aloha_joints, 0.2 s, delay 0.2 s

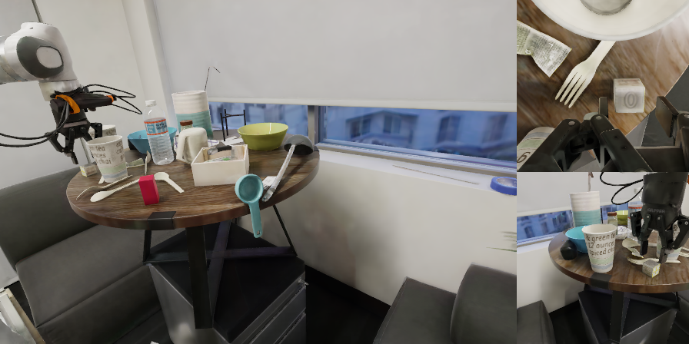R joints 39 -17 -4 -141 -1 124 -53, 357 253 54, 0 1 -100, -100 -1 0, 50. Camera 82 -606 271, 73 57 -38, 59 -81 -7
[0.681, -0.303, -0.062, -2.463, -0.023, 2.159, -0.930, 0.57]

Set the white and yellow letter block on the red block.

[0.680, -0.276, -0.063, -2.494, -0.024, 2.217, -0.929, 0.57]
